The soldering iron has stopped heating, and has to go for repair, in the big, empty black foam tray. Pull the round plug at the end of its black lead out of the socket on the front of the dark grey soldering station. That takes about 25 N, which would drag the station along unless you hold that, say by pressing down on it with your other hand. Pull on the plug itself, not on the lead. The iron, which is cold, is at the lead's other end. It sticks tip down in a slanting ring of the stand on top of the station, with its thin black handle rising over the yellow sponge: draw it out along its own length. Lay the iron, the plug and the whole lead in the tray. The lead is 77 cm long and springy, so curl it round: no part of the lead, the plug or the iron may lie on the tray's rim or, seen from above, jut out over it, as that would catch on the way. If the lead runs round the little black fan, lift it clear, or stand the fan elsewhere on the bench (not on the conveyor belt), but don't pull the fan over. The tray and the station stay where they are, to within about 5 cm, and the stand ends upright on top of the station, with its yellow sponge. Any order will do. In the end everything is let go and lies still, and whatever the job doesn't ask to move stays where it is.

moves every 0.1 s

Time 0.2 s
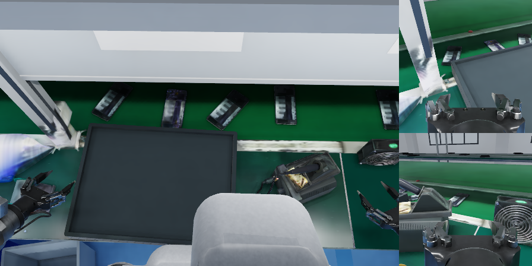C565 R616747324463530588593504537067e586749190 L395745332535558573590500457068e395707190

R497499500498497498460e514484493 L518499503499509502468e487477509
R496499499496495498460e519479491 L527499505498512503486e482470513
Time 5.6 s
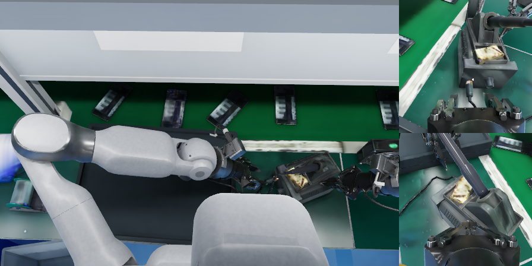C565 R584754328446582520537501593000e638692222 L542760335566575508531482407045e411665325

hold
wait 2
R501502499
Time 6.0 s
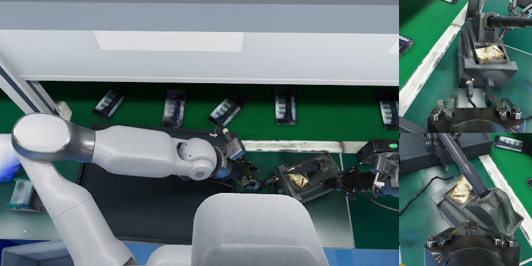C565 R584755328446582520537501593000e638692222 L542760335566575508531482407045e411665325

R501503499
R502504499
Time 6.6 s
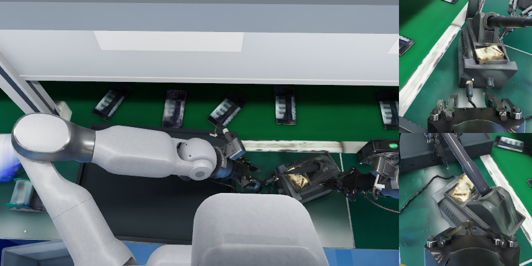C565 R584755328445581521536501593000e638692221 L542760335566575508531482407045e411665325

R504508498
R505509497e502501505
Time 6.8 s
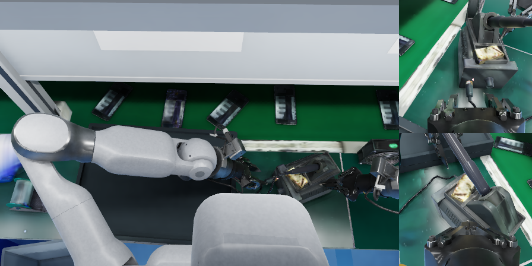C565 R584755328445581521536500593000e638692221 L542760335566575508531482407045e411665325

R505510497e502501505
R505510497498501498500e502500506
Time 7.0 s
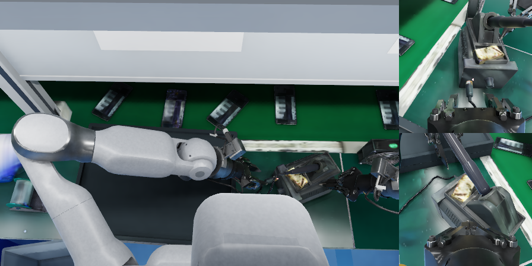C565 R584755328444580521536500593000e638692220 L542760335566575508531482407045e411665325

R505510497497501498500e503500506
R505510497497501498500 L505509500500499500500
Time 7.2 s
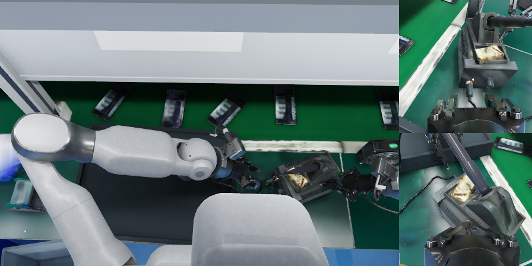C565 R584755328445581521536500593000e638692220 L543760335566575508531483407045e412665325

R505510497498501498500 L510515501500498500500
R506510497 L508516498
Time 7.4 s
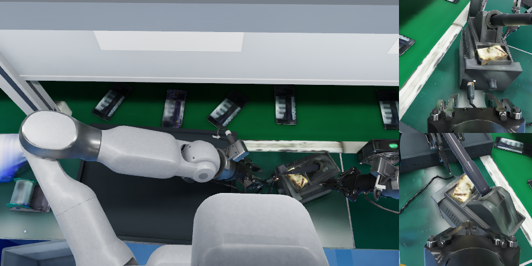C565 R584755328445581521536500593000e638692221 L545763335566575509533483407045e415666327

R506510497 L507513499
R505511497 L506511500500499500500
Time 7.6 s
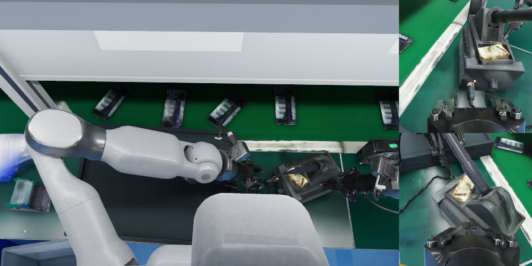C565 R584755328445581521536500593000e638692221 L546765336566575510533483407045e416668328

R506511497498501498500 L505510499
R506511497498501498500 L504509498
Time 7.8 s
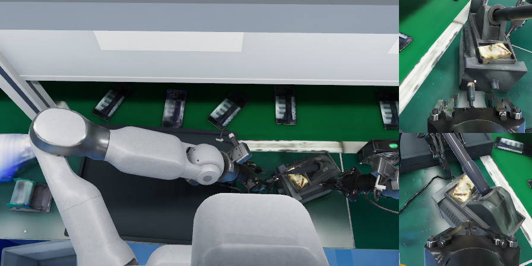C565 R584755328445581521536500593000e638692221 L547767336566575510534483407045e418669329

R505511497498501498500 L504508499500499500500
R506511497498501498500 L503505500
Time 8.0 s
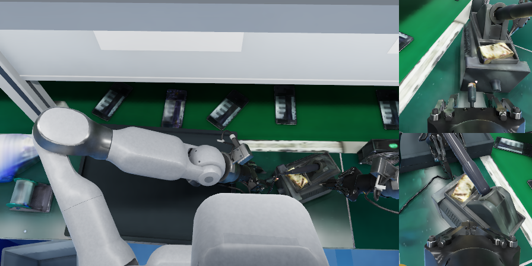C565 R584755328445581521536500593000e638692221 L548768336565575511534483408045e419670330

R506511497498501498500 L502504498
R505511497498501498500 L502505499
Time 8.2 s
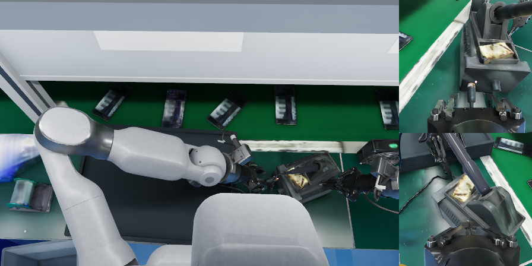C565 R584755328445581521535500594000e638692221 L549769336565575511534483408045e420670331

R506511497498501498500 L503506499
R506511497498501498500 L503505499
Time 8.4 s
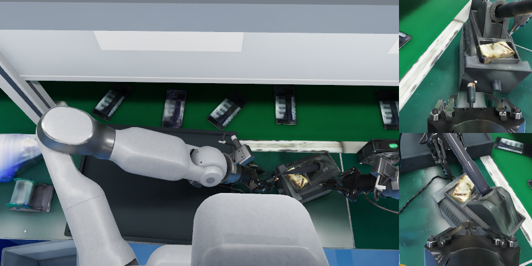C565 R584755328445581521535500594000e638692221 L549770336565575511534483408045e420670331

R505511497498501498500 L502504500
R505511497497502498500 L501502500499500500460
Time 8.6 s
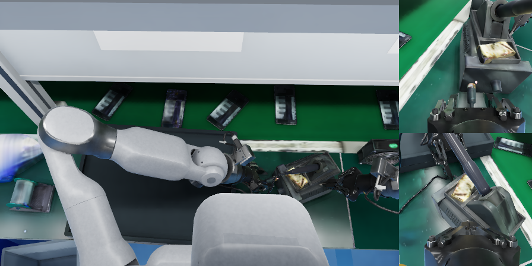C565 R584755328445581521535500593000e638692221 L550770336565575511535483408039e421671331

R506511497497502498500 L500501499499500500460
R506510497 L500501498500500500467
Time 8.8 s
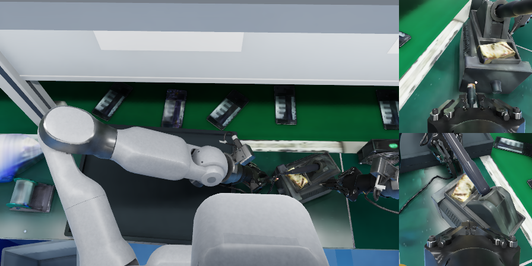C565 R584755328445581521536500593000e638692221 L550770336566575510534483408016e421671332

R505510497 L500501499500500501484
R505510497 L500501500500500501484
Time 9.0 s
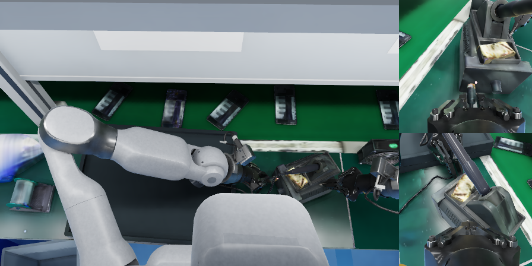C565 R584755328445581521536500593000e638692221 L550770336565575511535483408016e421671332

R505509497 L500501500500500500484
R505509497
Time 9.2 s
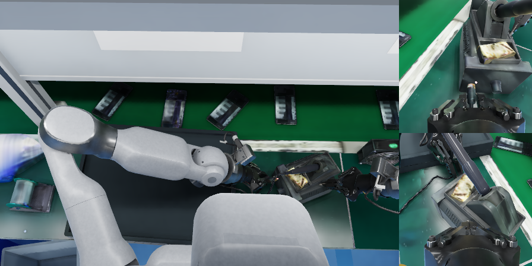C565 R584755328445581521536500593000e638692221 L550770336565575510535483408016e421671332

R505509497
R505509497
R505509497
R505509497
R505509497
R505509497
R505509497
R505509497 L496501498
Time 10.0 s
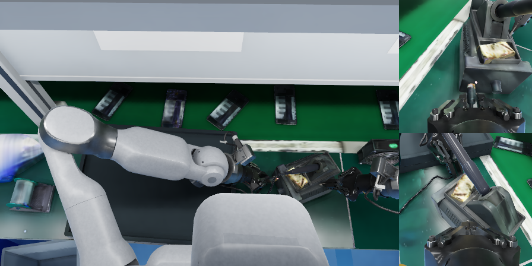C565 R584755328445581521536500593000e638692221 L550770336565575511535483408016e421671332

R505509497 L493501497
R505509497 L491501496
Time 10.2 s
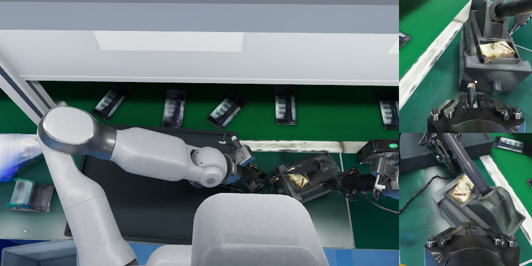C565 R584755328445581521536501593000e638692221 L549770335566574511534483408016e420671331

R505509497 L489501496
R505509498 L487501497
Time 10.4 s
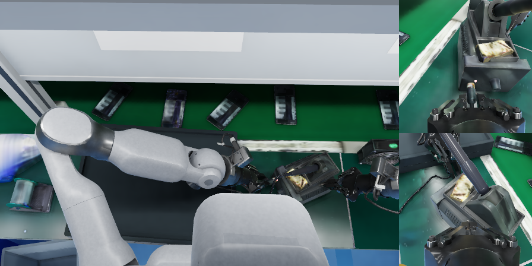C565 R583755327445581521536501593000e638692221 L548770334566574510534482408016e419671331

R505510498 L486502499
R506510498 L490502500
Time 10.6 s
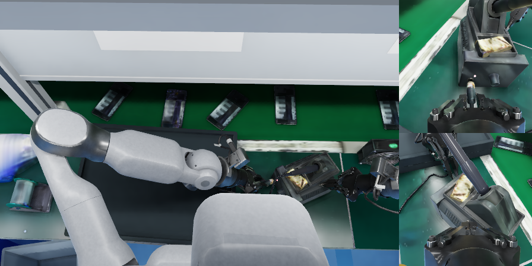C565 R583755327445581521536501593000e638692221 L546770333566575510534482408016e417671330

R506510498 L492501501
R506510498 L492500500
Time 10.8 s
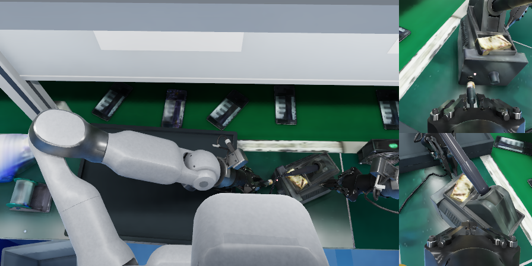C565 R583755327445581521536501593000e638692221 L545770333566575510534482408016e416671329

R506511498 L492501501
R506511498 L494499499
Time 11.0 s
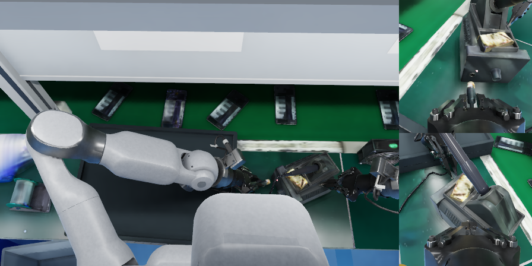C565 R583755327445581521536501593000e638692221 L543771333565575510535483408016e415671329

R506511498 L496499499
R506511498 L498499500
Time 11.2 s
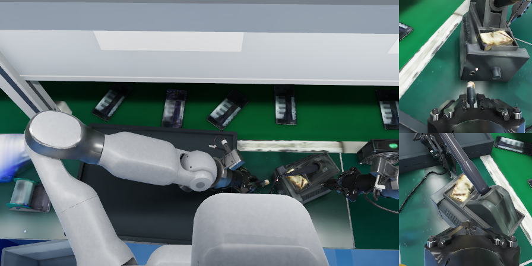C565 R583755327445581521536501593000e638692221 L542771333565575510535483408016e414671328

R506511498
R506511498
R506511498
R506511498
R506511498
R506511498
R506511498
R508505497 L499496500
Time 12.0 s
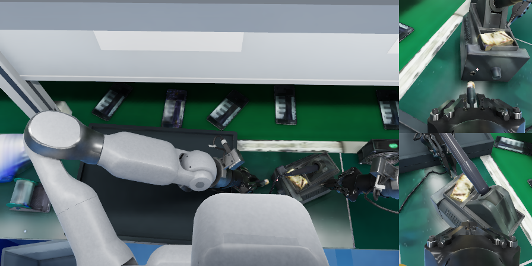C565 R583755327445581521536501593000e638692221 L542771333565575511535483408016e414670328

R509500496 L498493500
R514484494 L496486500
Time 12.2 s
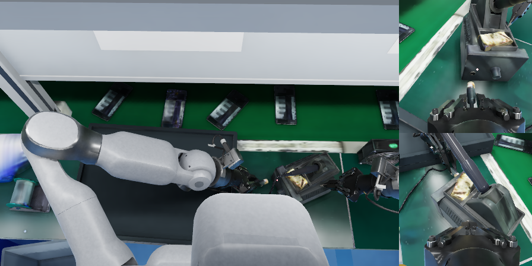C565 R585755326446582519536502593000e638693220 L541769333565575510535483408016e413669327

R517468494 L495479500
R510461502504498502540 L494472501
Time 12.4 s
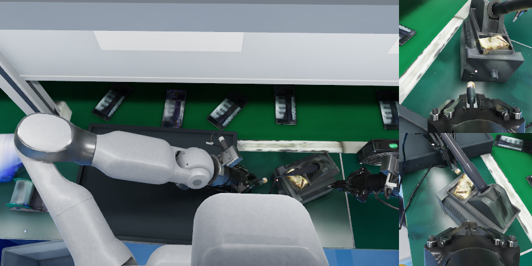C565 R588748325446582519536502593004e637693219 L540765333565576510535483408016e410667325

R504464504507496503540 L493469501
R499476505510492505540 L490469502
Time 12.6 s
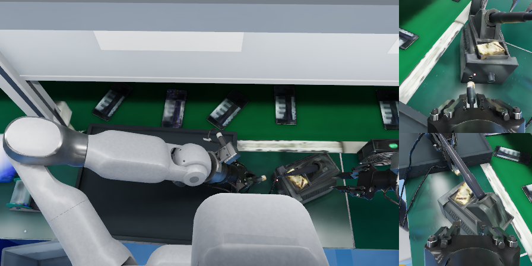C565 R588741326442579521531498595034e637694219 L538759333565576510535483408016e407664321

R497486505512490507522e498497496 L487470502
R496492505511490508509e499495497 L483474503503502500490
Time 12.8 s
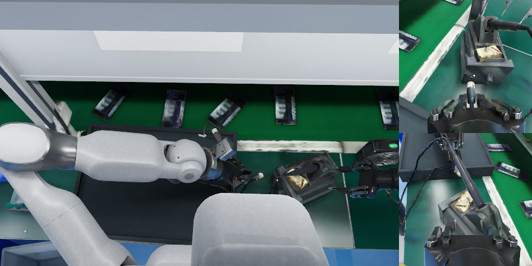C565 R586738326436573522523491597048e637693218 L534753333565576510534483407016e403661317

R496493505512490507500 L480476503505504501490e482478473
R494494505512489508500 L476480503505504501490e481478470
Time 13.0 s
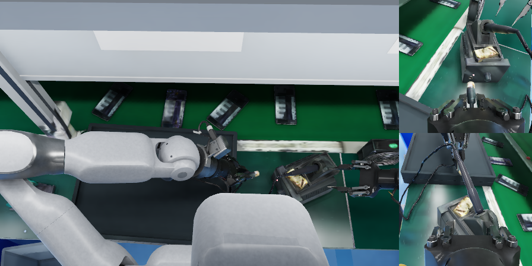C565 R585737327431569523518485597049e637693218 L532749333565575510532485406016e400658313

R492493506512489508500 L473483505506503502490
R492493507512489507500 L472485504505503501490
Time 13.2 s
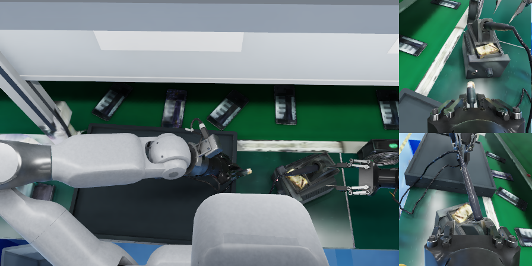C565 R582736328424561522508475597049e637694220 L524745334564576512528491405016e394655305

R492493507512489508500 L474483502505504501490
R493494507511490507500 L475485503505503501490e483487467
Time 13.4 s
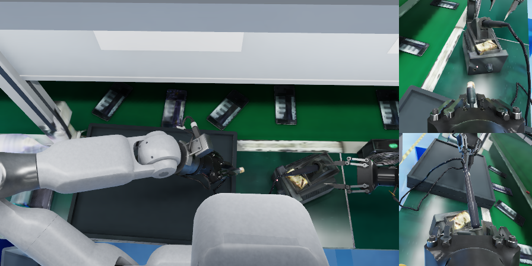C565 R580734329419555521503469595049e638694221 L520743334563576512526493404016e390656300

R494495506510491506500 L478486503505503500490e488483468
R494495505508493505500 L479490504504502501490
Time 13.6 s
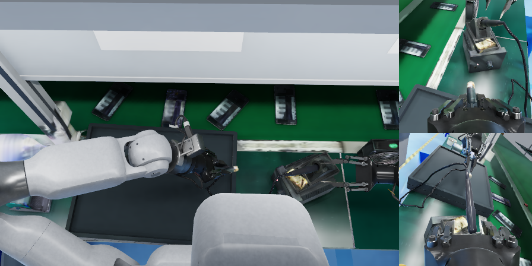C565 R578733330415549518497461592049e639694225 L515739334563576513523498403016e387652293

R496497504506494504500 L484491503
R498497503504496503500 L490494501501501501490e499488485
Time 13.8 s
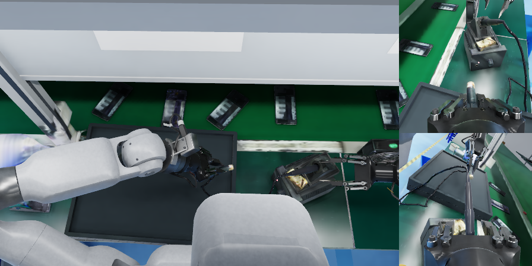C565 R577732331412545517495457590049e640694226 L512737334563576513522498403016e386652289

R499498503502498502500 L495496501e505482487
R500499502 L496499502
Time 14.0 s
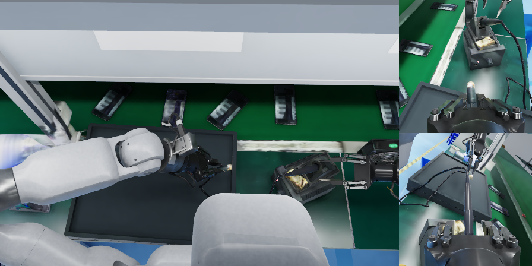C565 R577732331412544516495456590049e640694227 L511737334563577513522499402016e386649287

L499500502
hold
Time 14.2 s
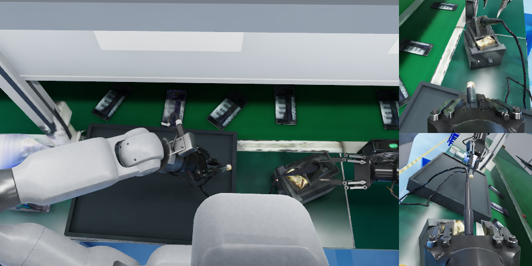C565 R577732331412544516495456590049e640694227 L511737334563577513522499402016e386648287

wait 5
R491502502
R484505504501500501500
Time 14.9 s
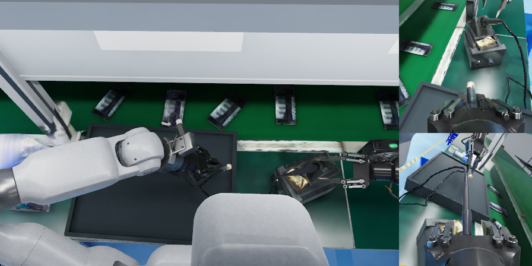C565 R576732332412544517495455589049e640694228 L511737335563577514522499402016e387648287

R484505502
R487505501500500500500
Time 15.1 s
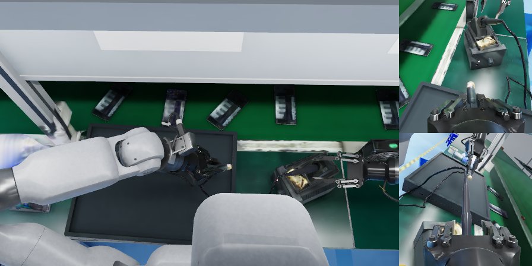C565 R572733333411543517495454589049e640694228 L511737335563577514522499402016e387648287

R489504502
R489505500500500501500
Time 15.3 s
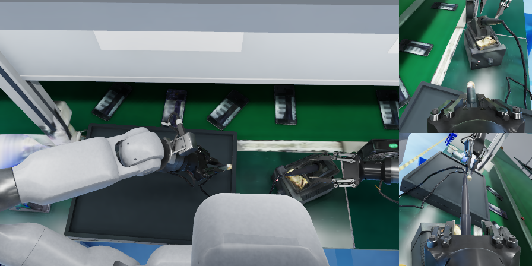C565 R570734333411543518496454589049e640694229 L511737335563577514522499402016e387648287

R491504500
R493504500
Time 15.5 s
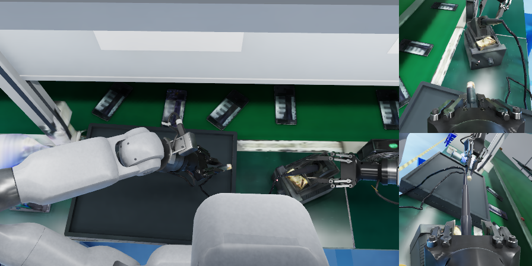C565 R569734334411542518496454589049e640694229 L511737335563577514522499402016e387648287

R496502500
R496503499
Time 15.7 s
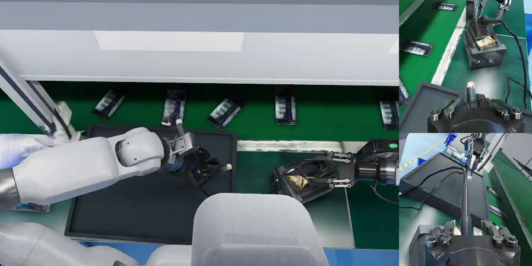C565 R568734334411542518496454589049e640694229 L511737335563577514522499402016e387648287

R495503500
R493503500
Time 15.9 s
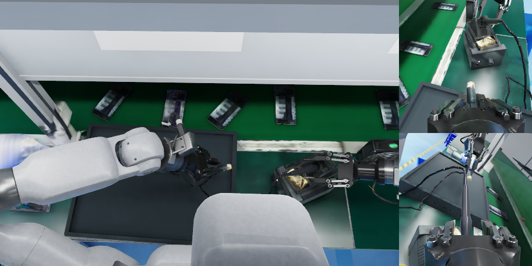C565 R568735334411542518496454589049e640693229 L511737335563577514522499402016e387648287

R494503500
R497503499500500500460
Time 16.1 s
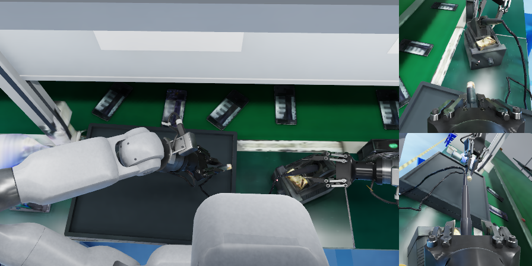C565 R566735334411542518496454589043e640693229 L511737335563577514522499402016e387648287

R499502499500500500460
R499501499500500500462
